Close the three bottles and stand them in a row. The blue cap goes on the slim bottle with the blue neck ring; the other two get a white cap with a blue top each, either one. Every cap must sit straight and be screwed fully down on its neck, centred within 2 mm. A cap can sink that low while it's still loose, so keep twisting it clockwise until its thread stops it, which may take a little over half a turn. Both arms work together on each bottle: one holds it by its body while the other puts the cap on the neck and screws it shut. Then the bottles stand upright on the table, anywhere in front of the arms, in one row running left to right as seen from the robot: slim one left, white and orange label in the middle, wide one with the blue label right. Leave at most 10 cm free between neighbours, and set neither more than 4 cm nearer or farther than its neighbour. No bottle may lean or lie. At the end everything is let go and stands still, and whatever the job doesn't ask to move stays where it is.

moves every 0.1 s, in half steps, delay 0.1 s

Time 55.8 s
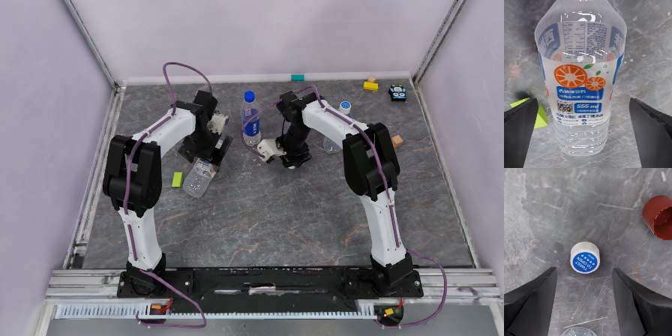C561 R525730388474595484450501587051 L457724383508599513591498458085

R502536499 L492554496498502501500
R501524502 L492534496
R500516500 L492522496
R500512500 L492518493
R502512499 L491516492
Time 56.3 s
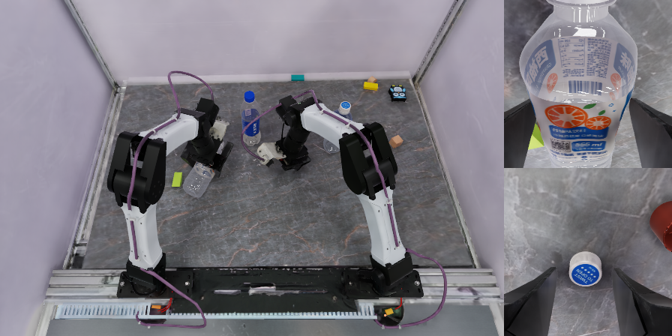C561 R525733388474595484450501587051 L457730384508599513591498458085

R502512499 L493514491
R502512499 L493508495
R502510499497504500460 L496504498500500500460
R502508499498504501460 L499502498500500500460
R502506499500504500460 L500500500500500500460
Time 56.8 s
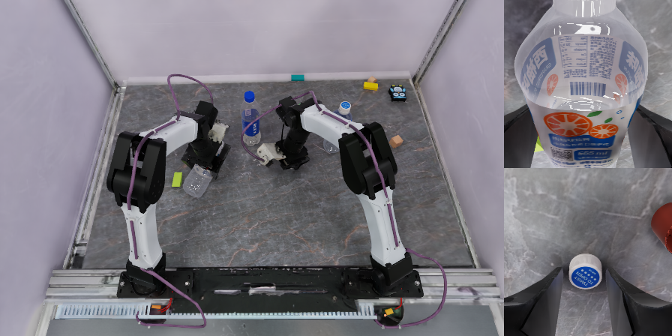C561 R525734388474595483451502587034 L456731382508599512590498457063

R502504499500502500473 L502498499500500500460
R502504499500502500473 L502498499500500500460
R502502499500500500473 L502500499500500500460
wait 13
R503476488494498499490 L511464517508502494490
R507450477489494499490 L521430534517504489490
R496408478497486505490 L549390550546514474490
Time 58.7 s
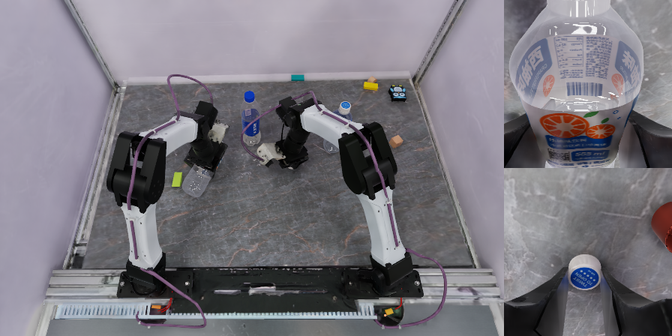C561 R525734387474595483452502588029 L456731383508599512590498457053

R483366485505480516490 L576350562573524461490
R470332478517472528490 L596342555594536452490
R463304466526466536490 L606356542601546451490
R459290454529464541490 L607384536604552457490
R457296445529462543490 L605396540606554463490
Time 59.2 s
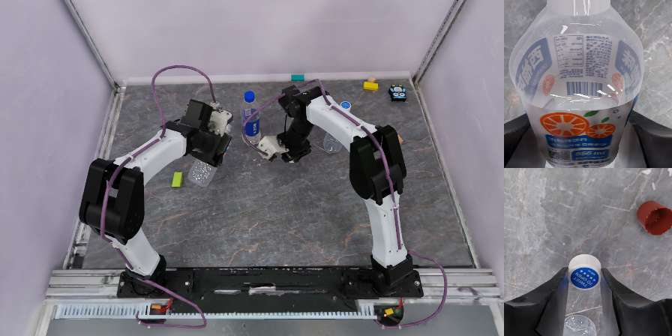C561 R523716385468594485444494583029 L465714385530584545583500444052

R460312440524462544490 L609392549609556468490
R464322441523462546490 L617378556613556470490
R463322453527464547490 L621376550613556473490
R462314458532466551490 L618382537609554473490
R463340463531470547490 L603400518597548478490
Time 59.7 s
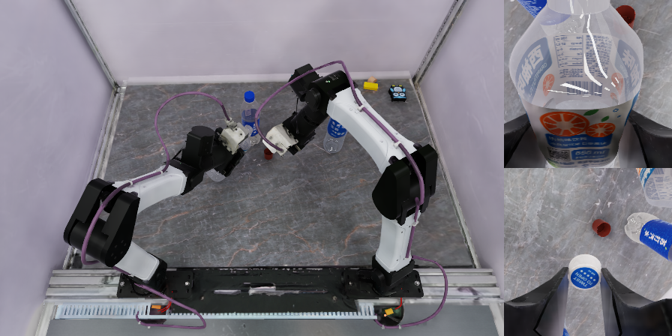C561 R517687378449586491435468569029 L481709386558550564563522426052

R464368464529474541490 L592424504584544480490
R467424467519480528490 L572444495565534485490
R470466478509486518490 L558452493551528488490
R475482484507488512490 L540446499539518488490
R480480488506490511490 L529444505530512489490
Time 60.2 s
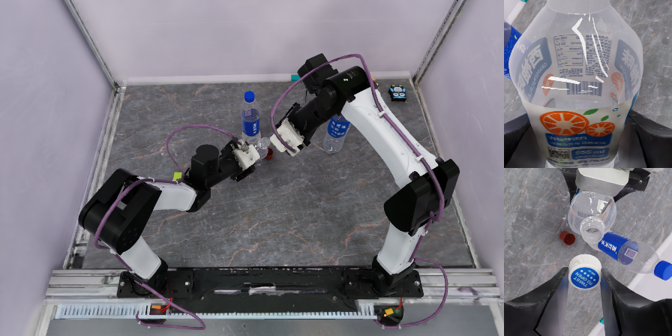C561 R512675374438578493434453559029 L494708384574525562548544424052

R484472492509492511490 L522450508523508490490
R487470493507492509490 L518458506517506492490
R488472491507492509490 L516464505515506493490
R488470491507492509490 L515468503513506495490
R489470493507494509490 L515470503511506494490
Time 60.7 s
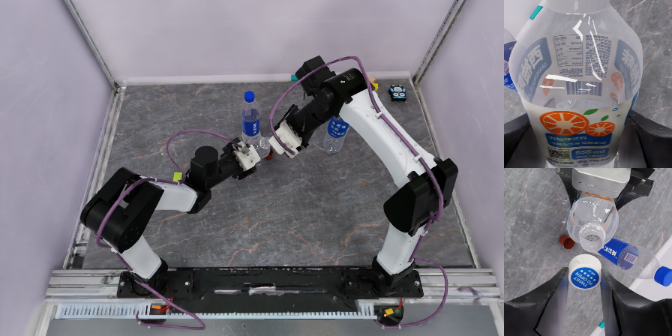C561 R511675374437577493434451557029 L495705385576520562548547426052

R493472495506496508490 L511478504508504497490
R498474497507498505490 L507486505
R499480498505500503490 L504488505
R498488501 L504490505
R500496503 L502492506
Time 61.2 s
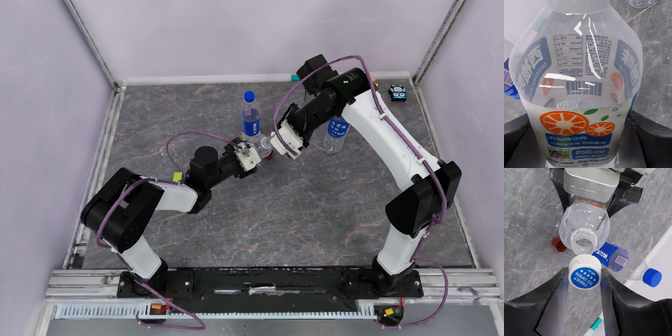C561 R510671373434575494435447554029 L496703385578517561547549426052

L502492506
R501502504 L501496504
R501504502
R501506502 L497504500
R501506502 L497504500
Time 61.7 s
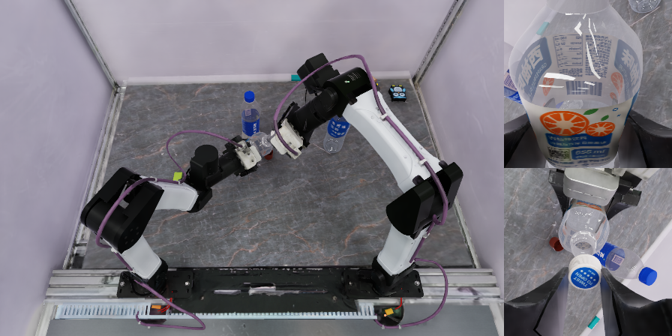C561 R510670373434575494435447554029 L496702385578516561547549427052

R501506502 L497504500
R501506502 L497504500
R501506502 L497506500
R501506502 L497504500
R501506502 L499504498
R501506502 L499504498
R501506502
R501506502
R501506502
R495510504503502500490
R491514507504502502490
R485524507
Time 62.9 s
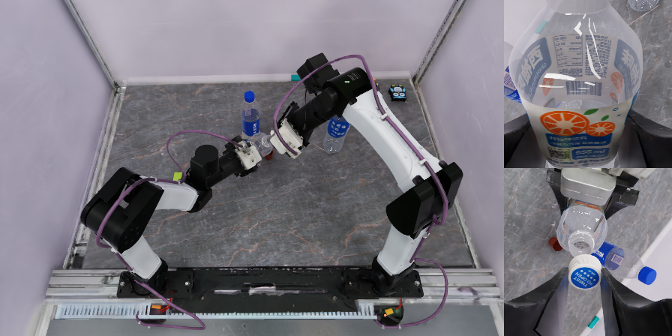C561 R510671373434575495435447554029 L496702385578517561547549427052

R484522505
R482522506
R483522508
R485524510
R485528510
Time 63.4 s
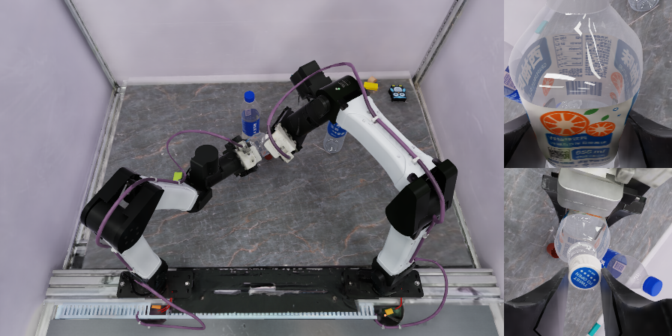C561 R507676374433574495436446554029 L496702385577517561547549427052

R481524512496512501490
R476518518491522505490
R479508522474548513508
R478504524460570521500
R480500523447592529500 L505494496
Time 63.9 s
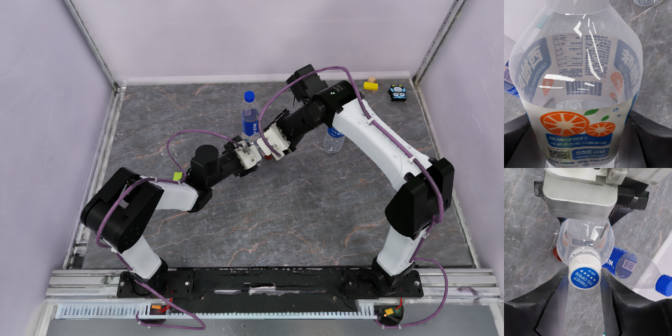C561 R505680375431573498448452571029 L495704386575520563548548427052

R484488522439606535500 L509484498506506495490
R487486523433616537500 L510480497508506494490
R490488523428622538500 L510480497508506494490
R494492522426624538500 L509482498508504494490
R499498521424626536500 L509486498506504495490
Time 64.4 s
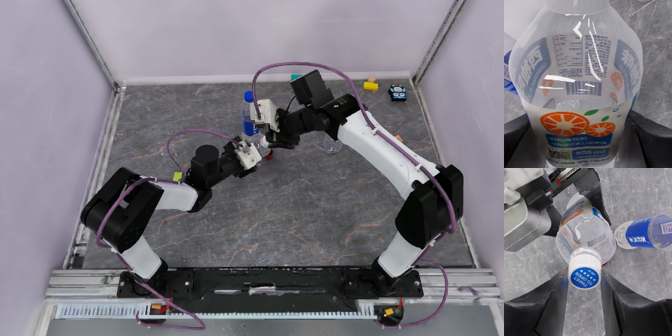C561 R503679376424563516505481598029 L495704386576520562548548427052

R503504520424628536500 L507488499505504496490
R505508519423630535500 L506490501
R508512517423630535500 L504490499
R510514515423630535500 L503492500
R513518510422630533500 L503494500
